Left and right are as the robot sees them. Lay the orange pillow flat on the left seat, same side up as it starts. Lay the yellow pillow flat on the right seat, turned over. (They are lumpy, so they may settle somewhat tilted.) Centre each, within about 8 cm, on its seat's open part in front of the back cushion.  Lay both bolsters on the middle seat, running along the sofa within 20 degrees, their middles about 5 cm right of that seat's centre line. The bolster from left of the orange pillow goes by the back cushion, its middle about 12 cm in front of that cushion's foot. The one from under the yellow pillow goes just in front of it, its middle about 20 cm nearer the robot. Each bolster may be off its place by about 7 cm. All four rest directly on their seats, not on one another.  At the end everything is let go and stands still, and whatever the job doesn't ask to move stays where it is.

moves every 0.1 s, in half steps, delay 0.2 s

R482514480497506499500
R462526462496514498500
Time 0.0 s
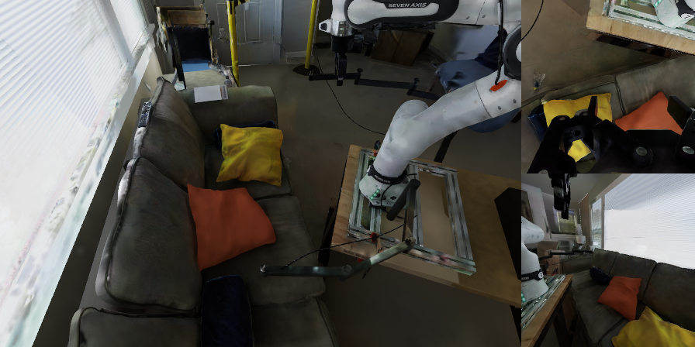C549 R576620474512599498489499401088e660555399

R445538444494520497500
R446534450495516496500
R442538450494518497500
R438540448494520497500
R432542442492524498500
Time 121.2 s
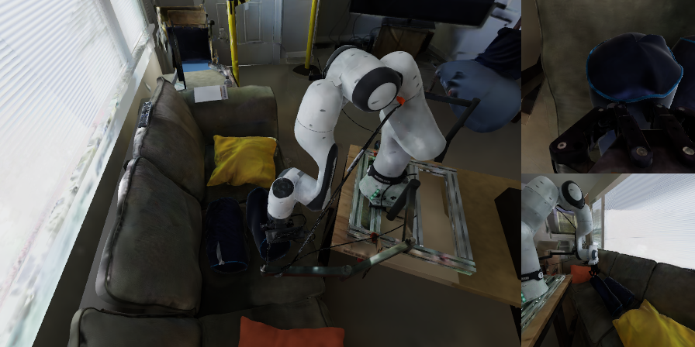C549 R518739373498600508402499482026e564576398

R506586441485498497490
R504566454487498498490
R502556460488498500490
R502546464490498499490
R503540466490498499490
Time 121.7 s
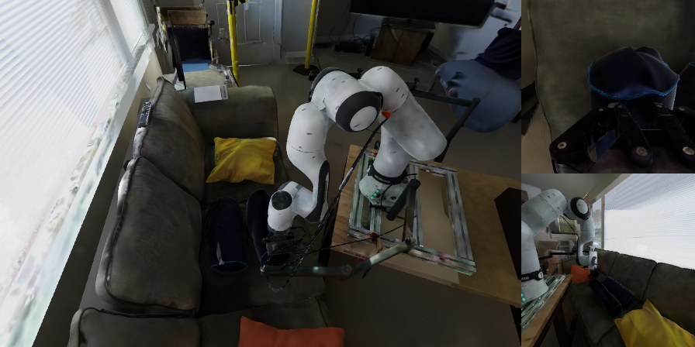C549 R519753365500600500402500482026e556589394

R504536467490498499490
R505530469492498498490
R506526471493496500490
R506522474493496500490
R507520475493496500490
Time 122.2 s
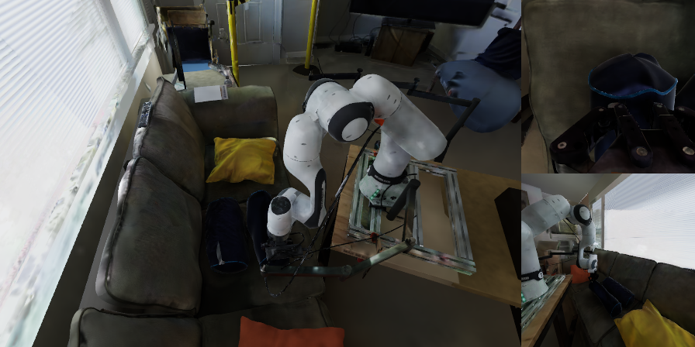C549 R519761361500600496401499484025e553597393

R507520475493496500490
R507518475493496500490
R508512477495496499490
R507508480495496499490
R508504482495496499490
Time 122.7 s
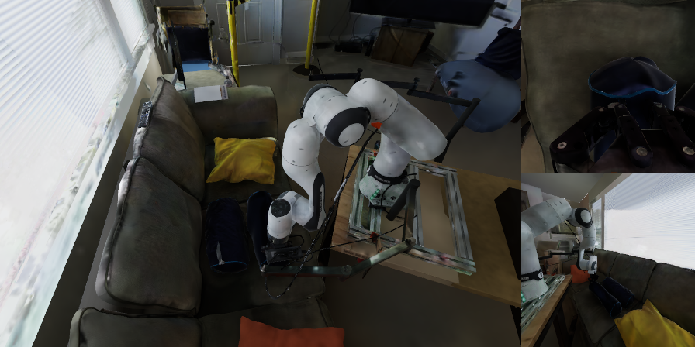C549 R519764359500600494401499484025e552600392

R507500484496496498490
R509500483496496498490
R509500483496496498490
R507500484496496498490
R505498488
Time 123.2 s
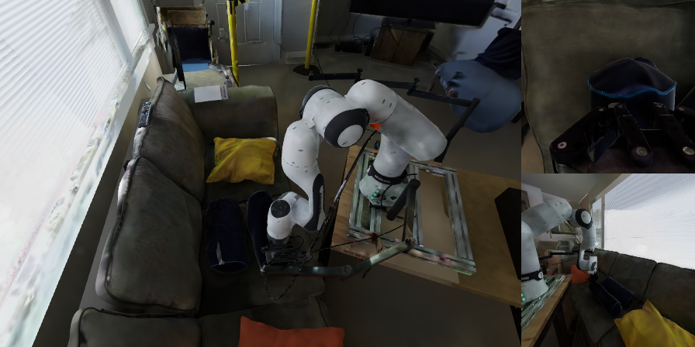C549 R519765359500600493401499483025e551601392

R501498495
hold
hold
hold
hold
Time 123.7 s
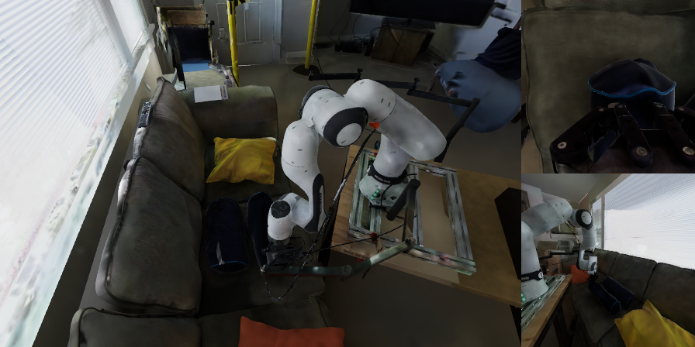C549 R520765357501600491402499482025e551602393

hold
R499500503501500502540
R499500503501500502540
R499500503501500502540
R501500502501500502540
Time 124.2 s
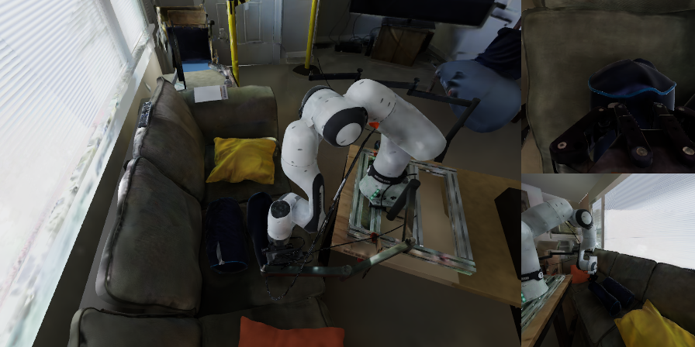C549 R520765357501600491402500482029e551602393

R502500503501500502540
R502500503500500500537
R502500503500500500529
R501500502500500500520
R501500502500500500512
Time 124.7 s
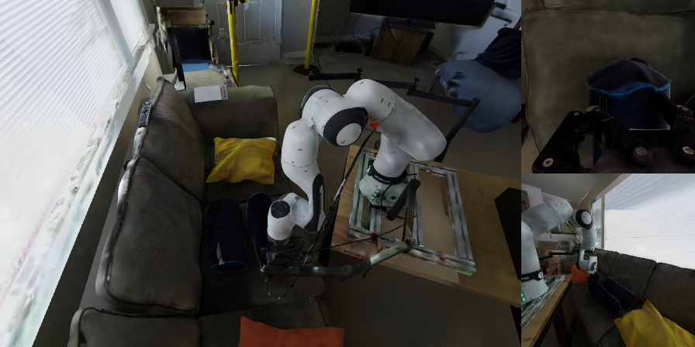C549 R520765357501600491402499482072e551602393

hold
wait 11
R499460503503500501500
R499420505505500501500
R501380509510500501500
R502354512512500500500
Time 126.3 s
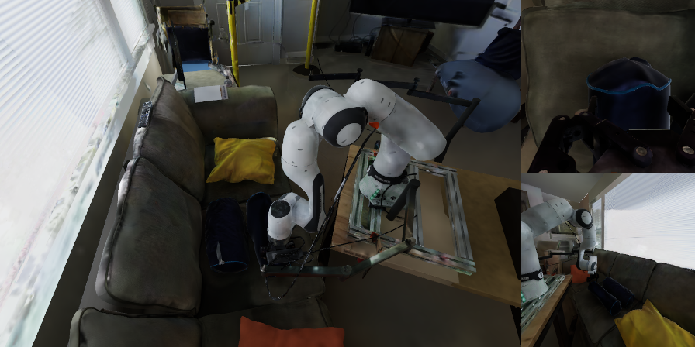C549 R520765357501600491402499482088e551602393

R510382513511500498500
R515420514510500497500
R518460515507500496500
R518486515504500495500
R513496511504500495500
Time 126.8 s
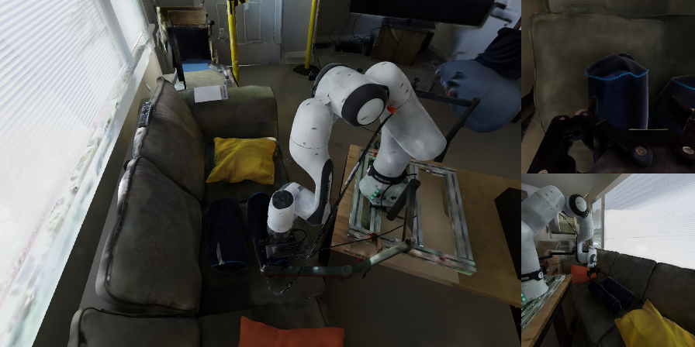C549 R517747356498600494402497482088e558586394

R508496509
R501494506
R499492503
R497492499
R497494499
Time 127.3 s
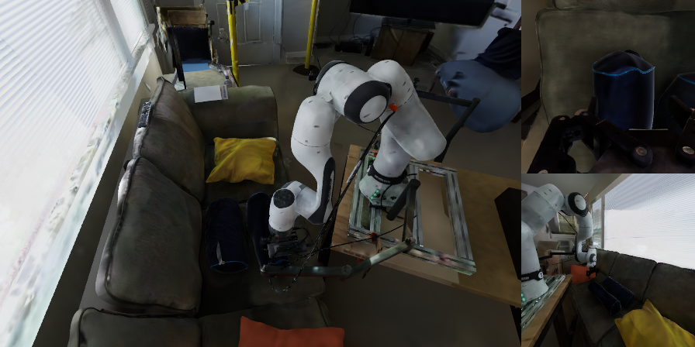C549 R520746358499600496402499481088e559584394

hold
hold
hold
hold
hold
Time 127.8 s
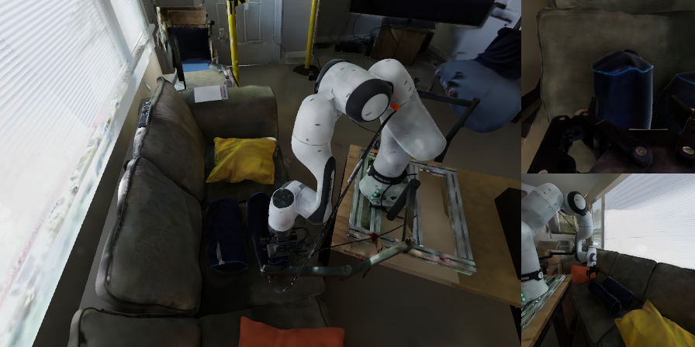C549 R519745358500600497402499481088e560583395

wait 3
R503504501e498502501
R509508508503496498500e497504499
R518514520507488496500e497506499
R527522535511480496500e496508500
R536530551517472493500e493510500
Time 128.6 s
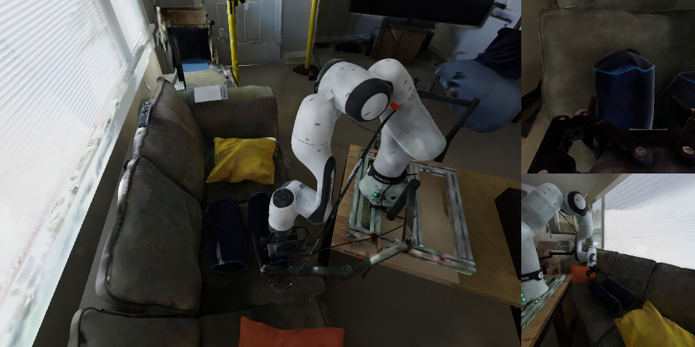C549 R520745359501600497402500481088e560583395

R544536572521464493500e492514498
R550542587525458491500e491516496
R553544601528450489500e488520495
R555544616532444488500e488522491
R552542627536440486500e489524488
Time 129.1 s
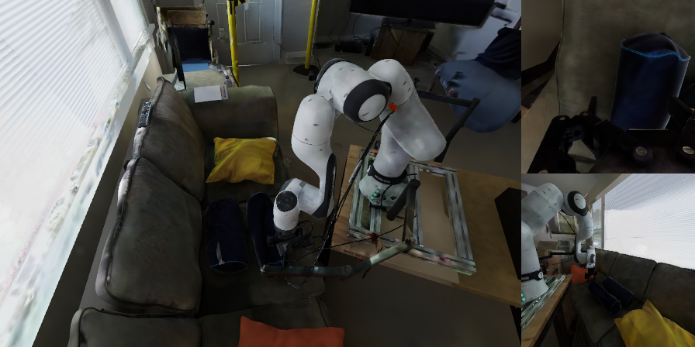C549 R528749368506600508407508465088e560583395

R548538641539436487500e489524485
R542532649540432486500e488524484
R534524656543428487500e489526481
R524516662543426487500e489526481
R510508662543422487500e491526480
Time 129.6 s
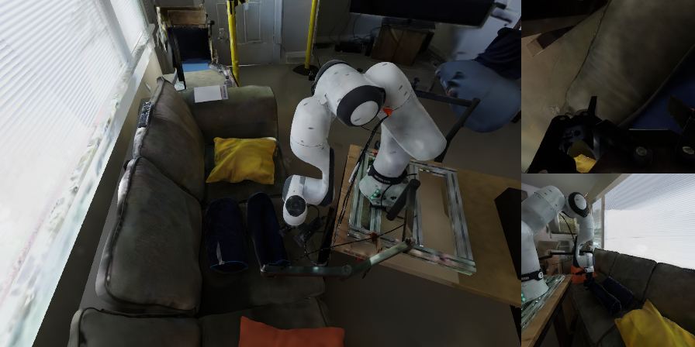C549 R539755393508594533427528438088e558586396

R496500661543422487500e491526480
R484492657543420487500e493526479
R472486648543420487500e492526477
R460482636541420488500e492526477
R451478620539422487500e493524476
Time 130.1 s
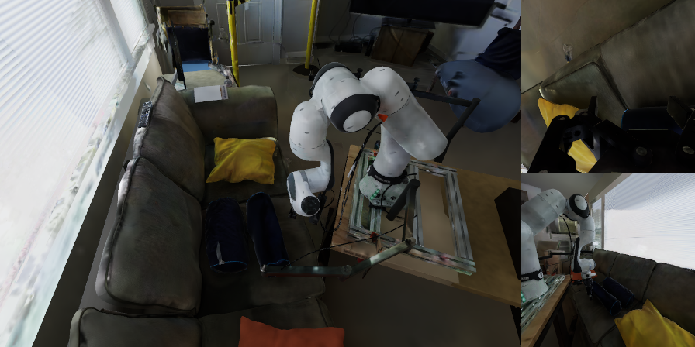C549 R542755427493579561469556423088e556589396

R445476605537424488500e493524476
R439476590533426490500e494524478
R437476575532428491500e494522478
R438478561527432491500e494522478
R441482545525436491500e496522477
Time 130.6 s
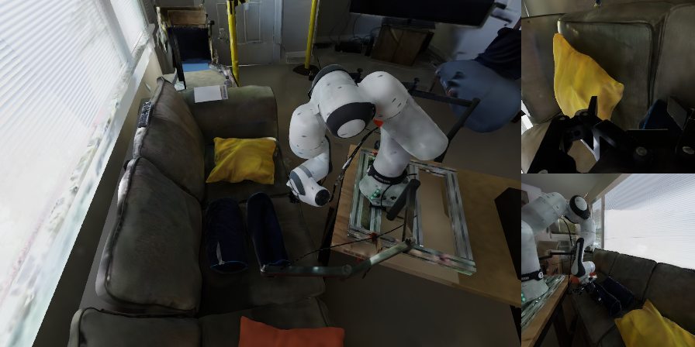C549 R534749450467564569508575434088e555592395

R445484534521440493500e496520477
R450488522519446494500e497520479
R457490513515452494500e497518479
R465494506512460493500e498516480
R471496503509468495500e498514480
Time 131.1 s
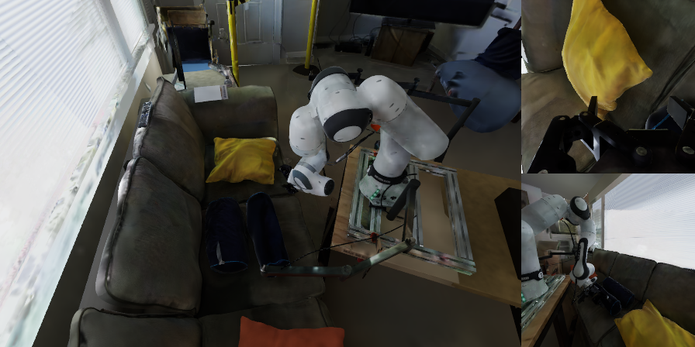C549 R525745459446556563532583453088e554594394

R478500501505476497500e499514482
R486502499503482498500e499512482
R490504499502488499500
R493504500502490499500
R493504500501492497500
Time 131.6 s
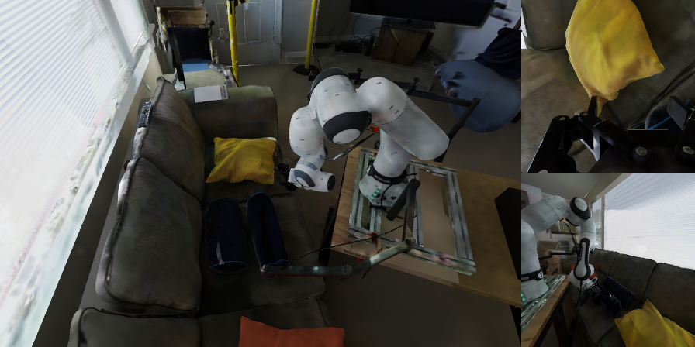C549 R521744460439554557539584462088e554595393

R493504500501492497500
R495504499499494498500
R497506499
R499506498
R500504500
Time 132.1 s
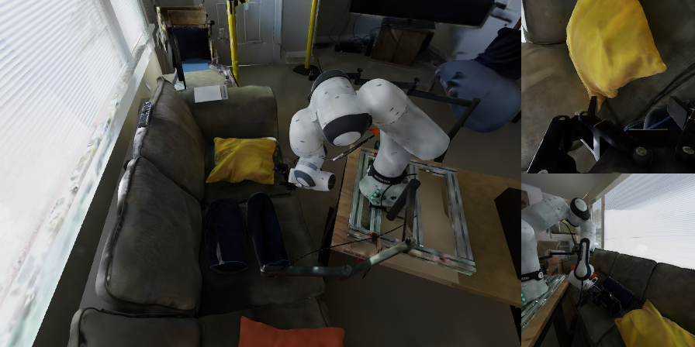C549 R520744459437554556541584465088e554595392

hold
hold
hold
hold
hold
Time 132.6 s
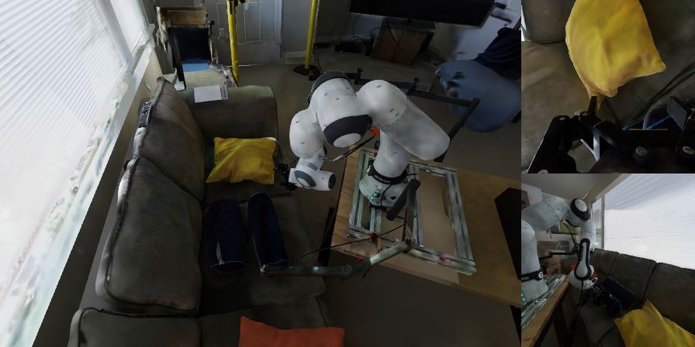C549 R520744459437554555541584464088e554596392

hold
hold
hold
hold
R501530506508502507500
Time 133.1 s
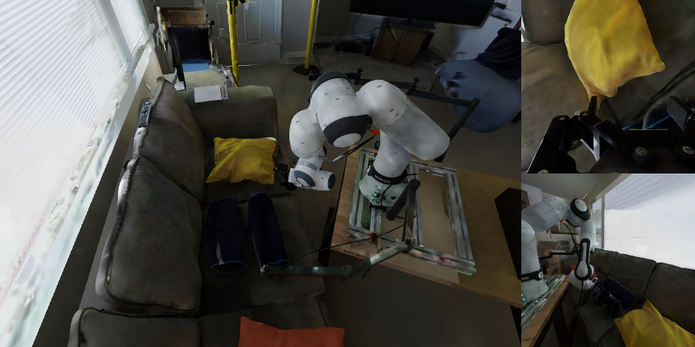C549 R520744459437555555541584464088e553597391

R501558513515504514500
R501572518518506520500
R506594519522508522500
R508602523526508525500
R507596524525508523500
R498594533527508526500
